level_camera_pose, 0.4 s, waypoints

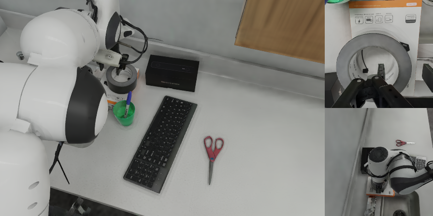R -195 800 680, -10 100 0, -96 -10 26, 57. Camera 911, 0 84 54, 100 0 0
R451700420490600500404490526057

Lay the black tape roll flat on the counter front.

R450707421491600503404490526057
